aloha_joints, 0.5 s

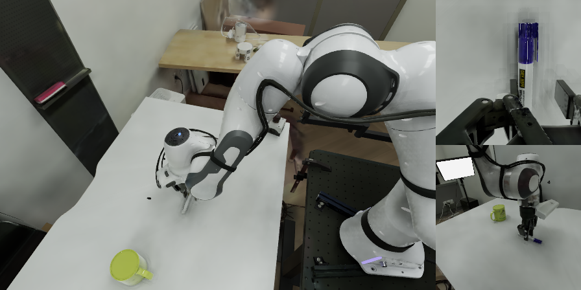R joints -16 43 12 -115 -16 155 -82, 579 -29 26, -2 1 -100, -100 0 2, 38. Camera 373 317 830, 17 -60 -78, -96 -27 0
[-0.284, 0.743, 0.211, -2.001, -0.283, 2.706, -1.433, 0.45]

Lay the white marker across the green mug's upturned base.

[-0.270, 0.782, 0.201, -1.967, -0.322, 2.732, -1.402, 0.45]
